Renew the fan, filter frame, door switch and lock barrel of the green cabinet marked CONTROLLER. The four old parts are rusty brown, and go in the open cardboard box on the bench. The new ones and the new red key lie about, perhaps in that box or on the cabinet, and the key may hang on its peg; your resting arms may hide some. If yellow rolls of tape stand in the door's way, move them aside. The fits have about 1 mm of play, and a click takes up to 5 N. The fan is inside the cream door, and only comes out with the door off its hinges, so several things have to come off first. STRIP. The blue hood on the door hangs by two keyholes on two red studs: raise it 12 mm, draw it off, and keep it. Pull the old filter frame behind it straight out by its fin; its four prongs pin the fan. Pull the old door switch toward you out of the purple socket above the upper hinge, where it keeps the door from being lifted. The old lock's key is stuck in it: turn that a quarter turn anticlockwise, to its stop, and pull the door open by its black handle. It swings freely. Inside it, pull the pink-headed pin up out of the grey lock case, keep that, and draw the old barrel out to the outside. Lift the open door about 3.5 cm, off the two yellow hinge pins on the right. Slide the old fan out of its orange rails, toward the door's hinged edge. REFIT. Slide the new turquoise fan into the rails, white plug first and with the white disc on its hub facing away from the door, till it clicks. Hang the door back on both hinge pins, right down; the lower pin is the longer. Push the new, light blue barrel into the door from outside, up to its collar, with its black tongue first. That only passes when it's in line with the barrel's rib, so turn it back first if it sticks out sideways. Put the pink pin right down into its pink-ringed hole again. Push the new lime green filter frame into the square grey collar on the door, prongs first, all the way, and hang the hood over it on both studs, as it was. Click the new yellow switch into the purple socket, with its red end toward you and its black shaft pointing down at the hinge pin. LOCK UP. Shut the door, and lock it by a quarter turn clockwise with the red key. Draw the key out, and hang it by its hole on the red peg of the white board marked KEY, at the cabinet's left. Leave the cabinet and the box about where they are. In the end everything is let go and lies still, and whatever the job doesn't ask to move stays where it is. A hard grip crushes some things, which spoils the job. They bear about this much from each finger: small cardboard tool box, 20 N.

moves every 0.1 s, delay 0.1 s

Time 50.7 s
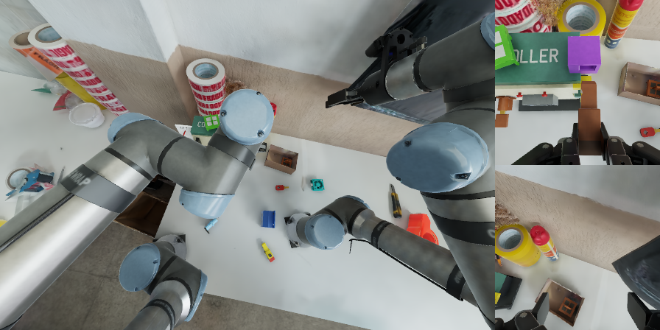C567 R576588339492587548599499517087 L502617309503594534600500493025

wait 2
L506503498501500500490
L522508494504497500490
L543515487507494499490
L564522478511491497490
L577526468513490495490
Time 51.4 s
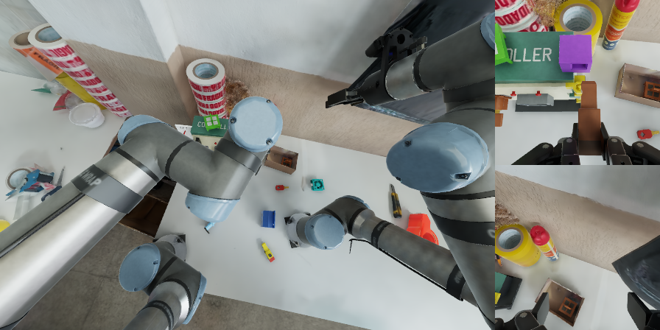C567 R576588339492587548599499517087 L508619308502593538600500496025

L579526462514490493490
L567522465512492493490
L546516473508494495490
L528510483505496497490
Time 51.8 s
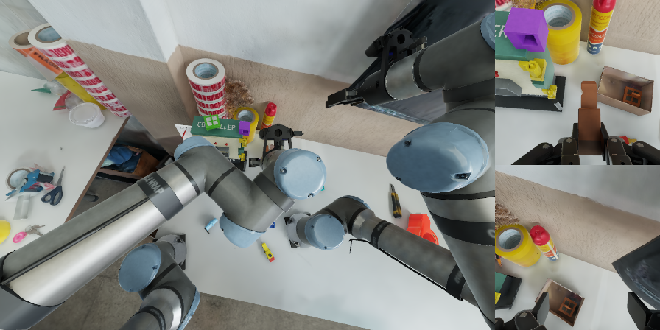C567 R576588339492587548599499517087 L527625299503587548600494503025

L514506490503498498490
L507504495
L503503498
L501502499
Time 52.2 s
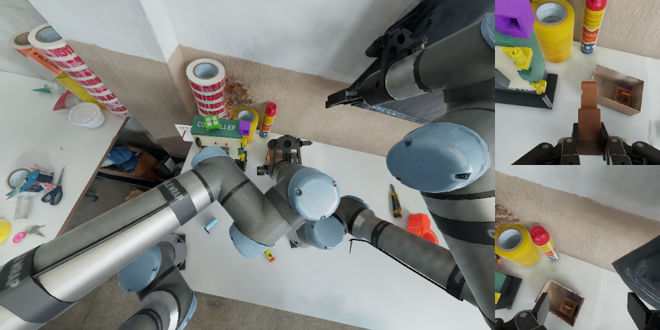C567 R576588339492587548599499517087 L530625298504586550600493505025

L500502499
hold
hold
L501501502499499500490
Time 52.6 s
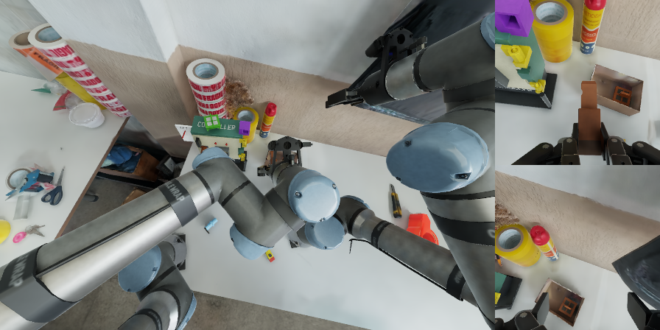C567 R576588339492587548599499517087 L530626298504586550600493505025

L504503506498496500490
L510506512497491499490
L516510519495485497490
L522515527494479496490
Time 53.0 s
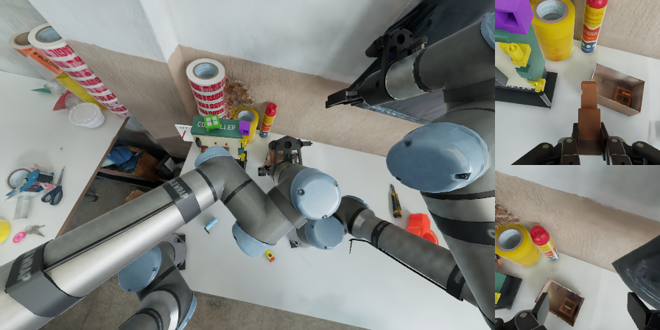C567 R576588339492587548599499517087 L531627299502587549599493509025

L526522534493474496490
L531528539492469496490
L533535543492465496490
L535542546492461496490
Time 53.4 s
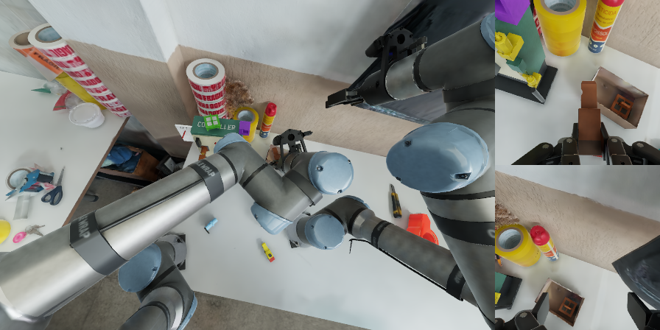C567 R576588339492587548599499517087 L538633307495590543594490531025

L535548548493459497490
L534553548494458498490
L532556547495458499490
L528558544496459499490
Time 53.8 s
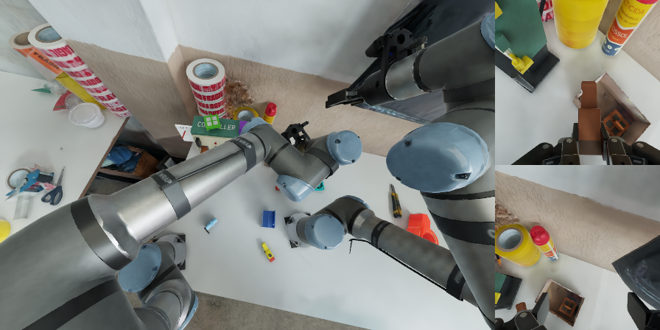C567 R576588339492587548599499517087 L547646320483593533575491565025

L525558541497461500490
L521555536498465501490
L517550530499469501490
L513542524499475501490
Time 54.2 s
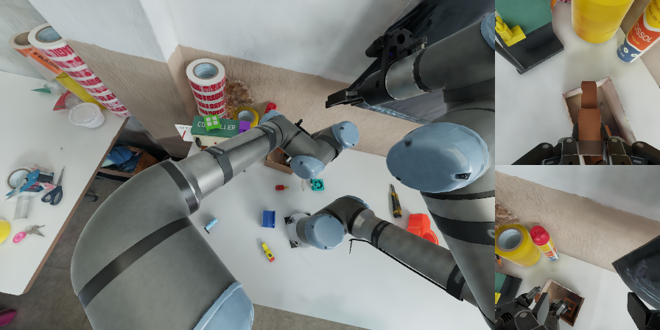C567 R576588339492587548599499517087 L552658328475593525555493583025

L509531518500482501490
L505520512500488501490
L503511507500493501490
L501505504500496500490
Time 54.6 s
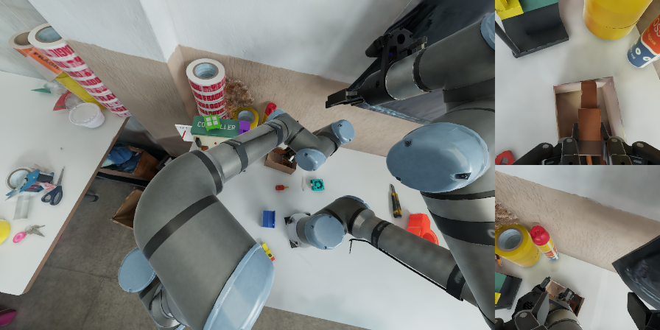C567 R576588339492587548599499517087 L554666331470593521542493590025

L500502503
L500500502
L500499502
hold
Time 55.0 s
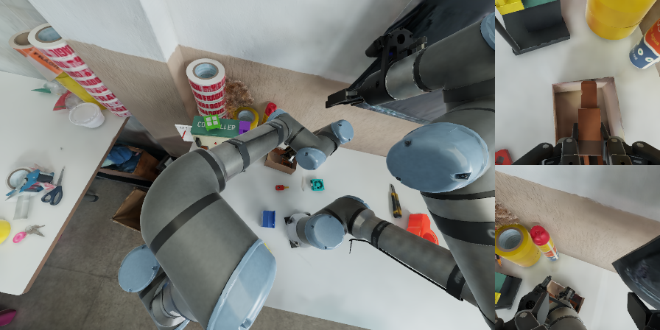C567 R576588339492587548599499517087 L554666332470593521541493591025

hold
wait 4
L500506499
L500512498
L500516498
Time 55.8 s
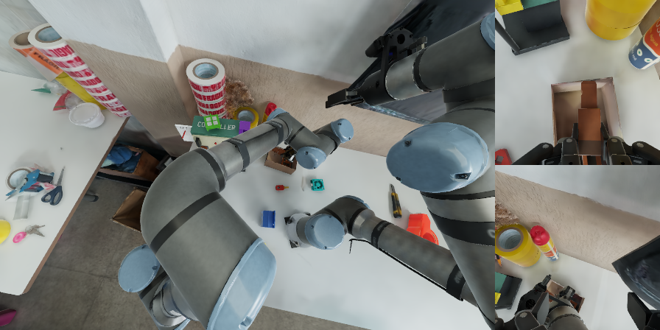C567 R576588339492587548599499517087 L554666332470593521541493591025

L500521498
L500523498
L500524498
L500521498
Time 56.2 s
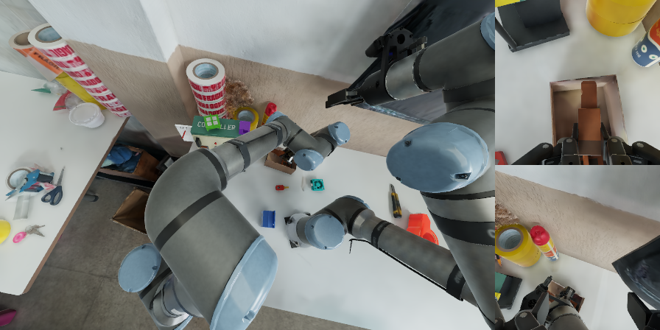C567 R576588339492587548599499517087 L554671332470593521541493591025

L500522498
L500523498
L500519498
L501516499
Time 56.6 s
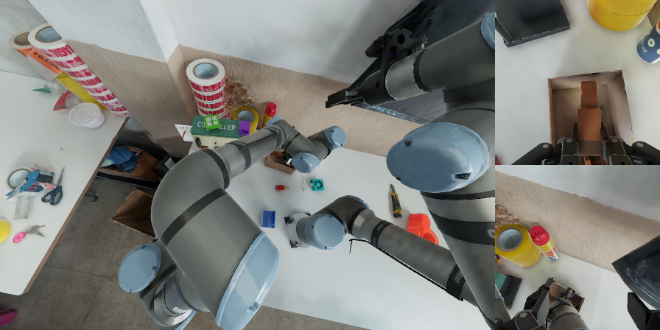C567 R576588339492587548599499517087 L554676332470593521541493591025

L501513499
L501510499
L500507499
L500504498500500501514
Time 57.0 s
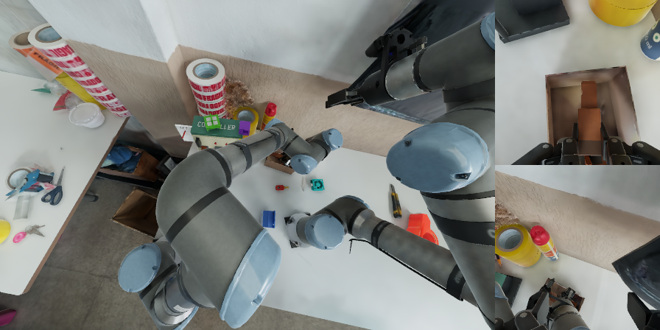C567 R576588339492587548599499517087 L554679332470593521541493591025

L500503498500500501511
L500502498500500501511
L500501499500500500511
L501500499500500500509
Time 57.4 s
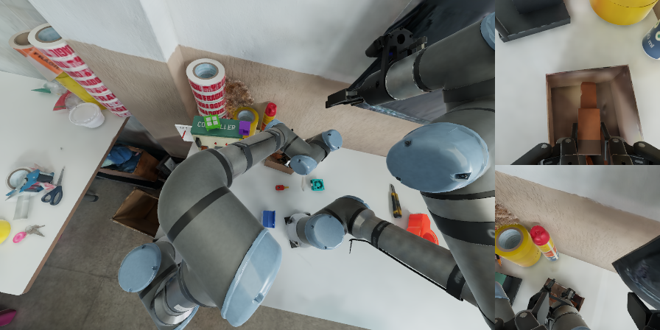C567 R576588339492587548599499517087 L554679332470593520541493591037

hold
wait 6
L500494501
L500488501
L500486501
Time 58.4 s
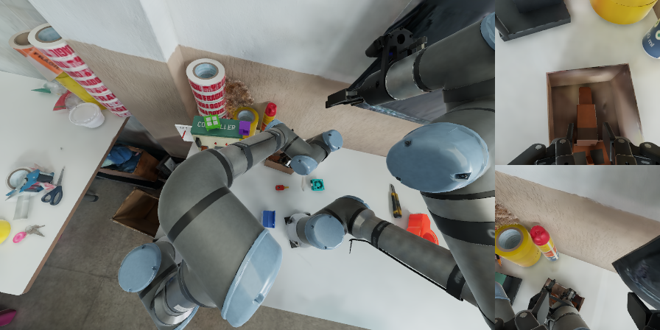C567 R576588339492587548599499517087 L554679331470593520541493591036

L500481501
L500478501
L500476501
L500476501
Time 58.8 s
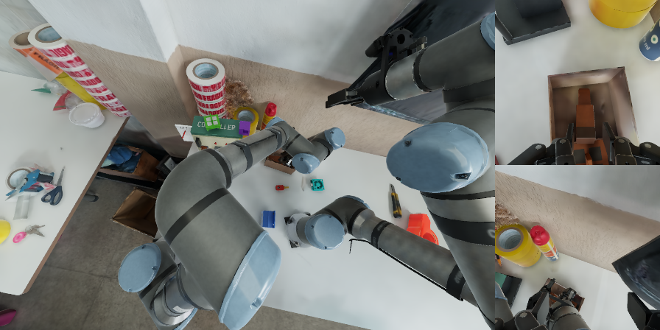C567 R576588339492587548599499517087 L554675332470593520541494591036

L499475501501499498500
L498475500501499497500
L497475500502498496500
L496477499503497492500
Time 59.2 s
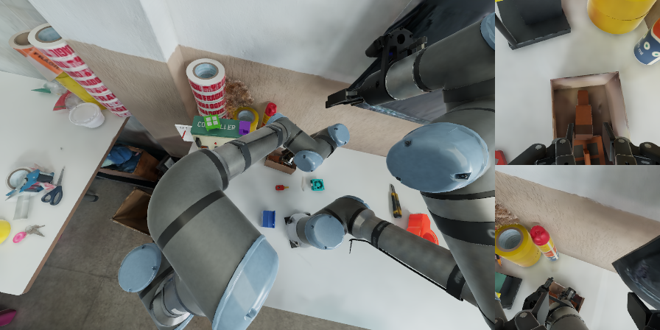C567 R576588339492587548599499517087 L554670332471593521540492591036

L495479497504496488500
L495482497505495485500
L495484496506495484500
L496489497505496488500
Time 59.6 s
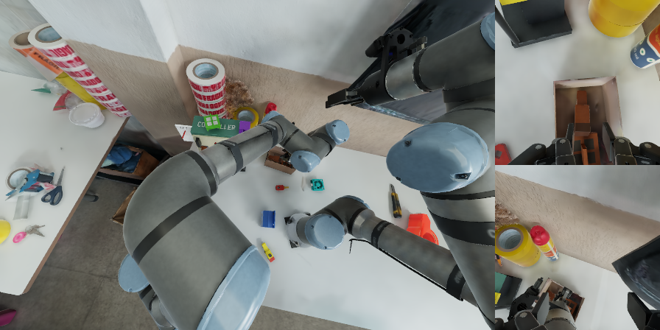C567 R576588339492587548599499517087 L553665331479595523536486592036

L497492498503497492500
L497495499502499496500
L498497500
L498498500
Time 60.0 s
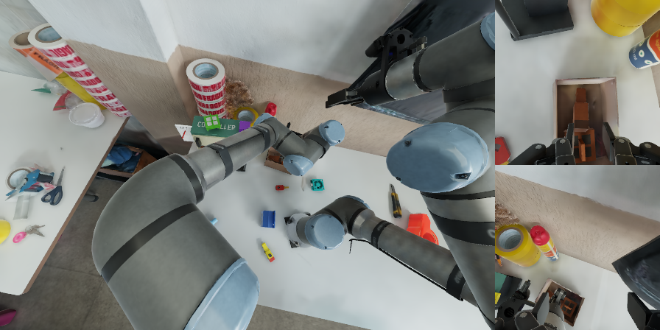C567 R576588339492587548599499517087 L553664330485596525533481592036

L498498501
L499499501
hold
hold
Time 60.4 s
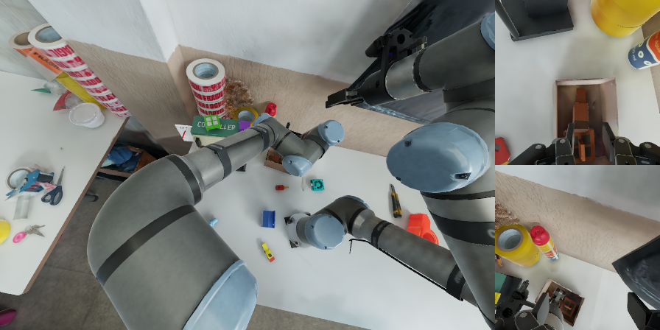C567 R576588339492587548599499517087 L553663330485596526533480592036

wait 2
L507502496499498497500
L525507486497495491500
L551513471494491482500
L579519453490486473500
L601521436486483466500
L613518424481481463500
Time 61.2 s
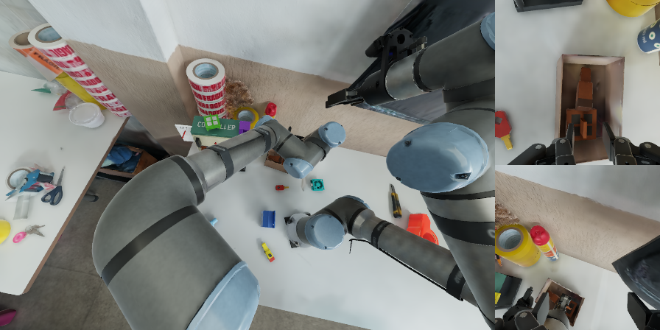C567 R576588339492587548599499517087 L566666323499598520522480596036

L590513437484485471500
L586508434482486473500
L575503439483489476500
L562501448485491481500
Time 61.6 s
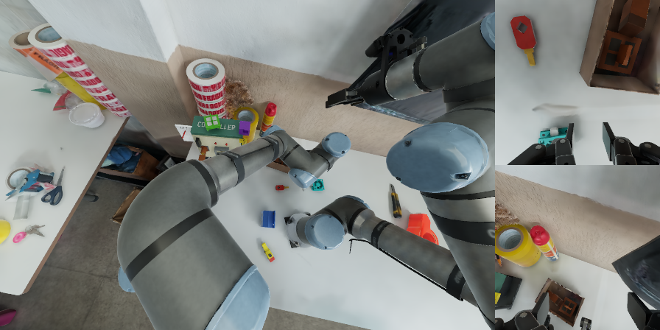C567 R576588339492587548599499517087 L589669308523597508505490599036

L544500462489494486500
L527501475493497492500
L515501486496498496500
L507501493498499498500
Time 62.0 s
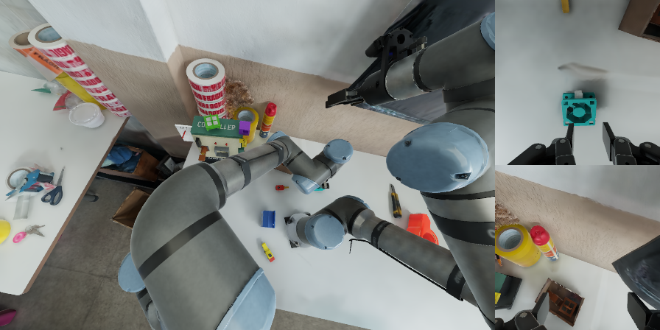C567 R576588339492587548599499517087 L599669300534594502499498600036

L504502496
L502501498
L502502498
L501502499
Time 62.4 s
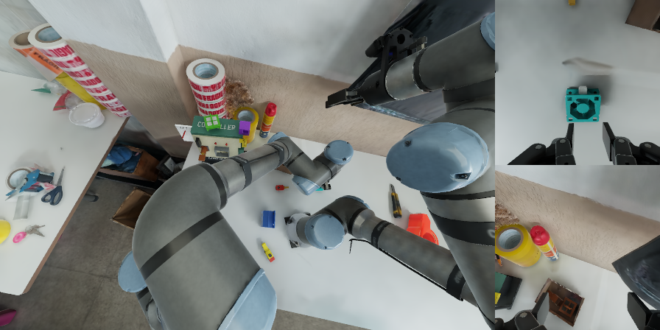C567 R576588339492587548599499517087 L600669299535594501499499600036

hold
hold
hold
hold
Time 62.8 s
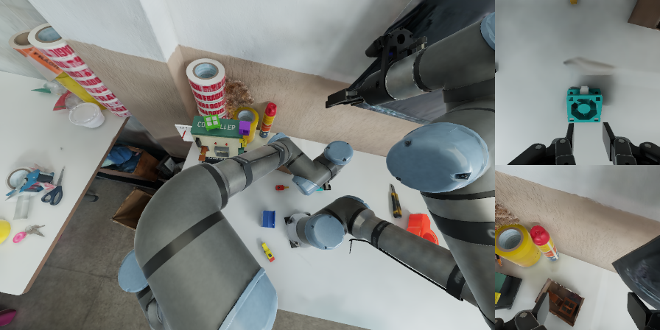C567 R576588339492587548599499517087 L600669298535594501499499600036

hold
L501505500500500500540
L504510499500501501540
L505514499500501501540
L507518499500501501540
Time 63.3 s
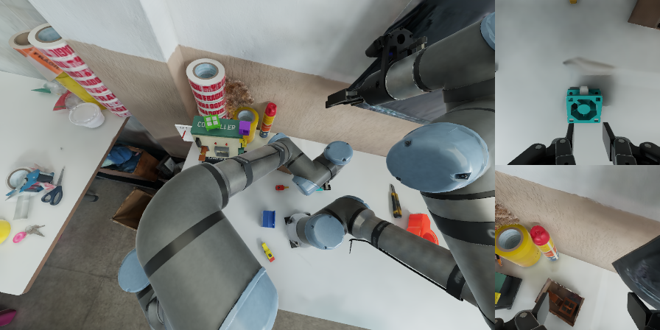C567 R576588339492587548599499517087 L600671298534594501499499600048

L508520499500500500537
L508522499500500500523
L508523499500500500510
L507518499500500500510
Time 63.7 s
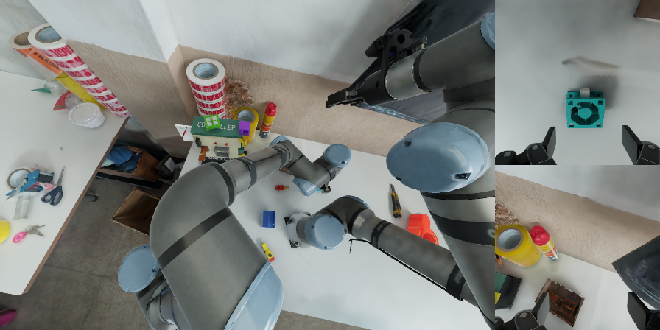C567 R576588339492587548599499517087 L602676298534594501500499600084

L507518499
L507519499
L507520499
L506517500
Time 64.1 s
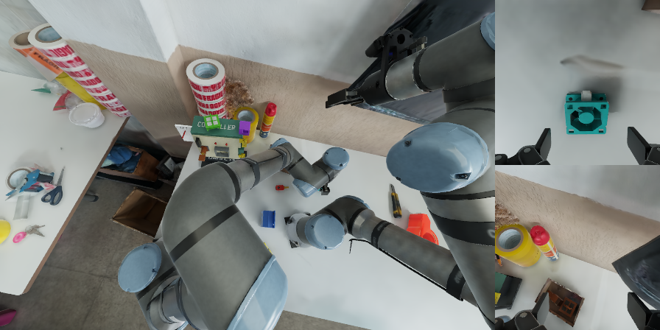C567 R576588339492587548599499517087 L604680298534594501500499600085

L506518500
L506518500
L506516500
L506516500
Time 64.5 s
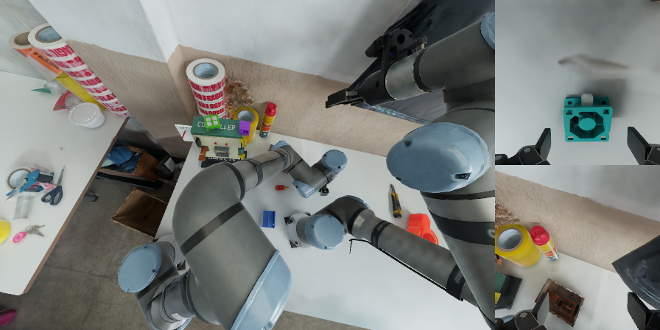C567 R576588339492587548599499517087 L605684298534594501500499600085

L506516500
L504512500
L504510500
L503508500
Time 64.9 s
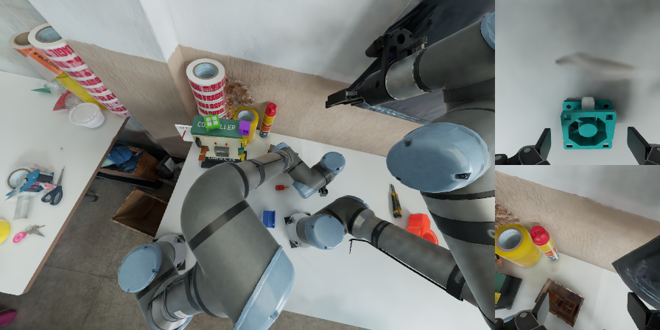C567 R576588339492587548599499517087 L606688298534594501500499600085

L502506500
L501504500
L501502500500500500460
L501501499500500500460
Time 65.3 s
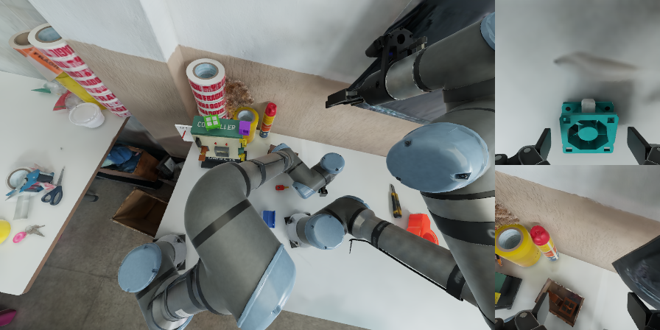C567 R576588339492587548599499517087 L607689298534594501500499600085

L500501499500500500460
L500500499
L500500500500500500460
L500500500500500500460
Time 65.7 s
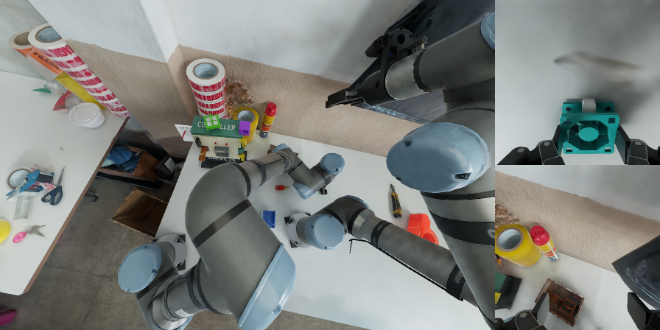C567 R576588339492587548599499517087 L607689298534594501500499600060

L500500500500500500460
L500500500500500500460
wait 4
L500495500
L500490500
L500485500
L500479500
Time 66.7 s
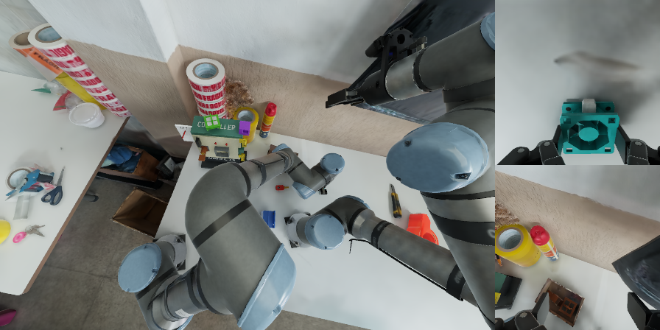C567 R576588339492587548599499517087 L607688298534594500500500600060

L501479501
L500479501
L500480501
L500484501
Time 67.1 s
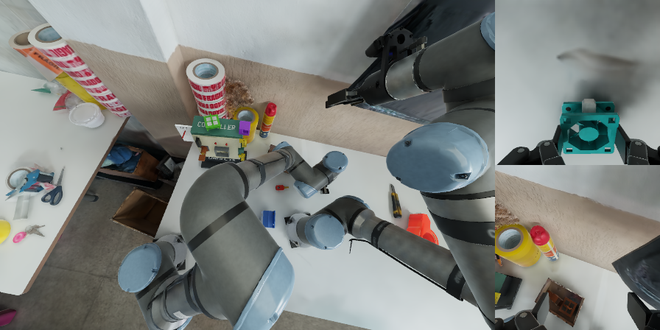C567 R576588339492587548599499517087 L607685298534594500500500600060

L500488501
L501491501
L501494501
L501495501
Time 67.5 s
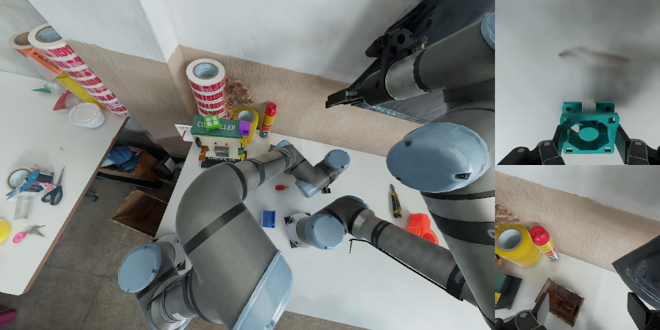C567 R576588339492587548599499517087 L607682298534594501500499600060

L500497500
hold
hold
hold
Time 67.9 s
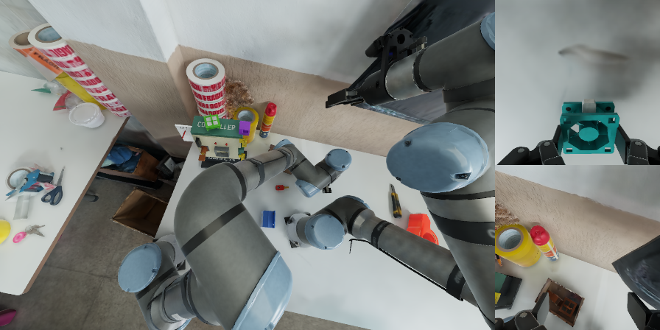C567 R576588339492587548599499517087 L607681298534594501500499600060

L500502500
L500502500
L500502500
L500502500
L500502500
L500502500
L500500500
L500495501501500497490
L500487503502500494490
L500476505504499489490
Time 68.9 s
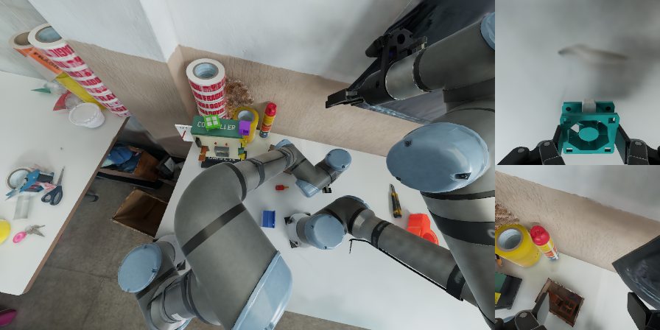C567 R576588339492587548599499517087 L607681298535594501500499600060

L500463506506499484490
L498451507507499479490
L495441506509500475490
L490431504510500472490
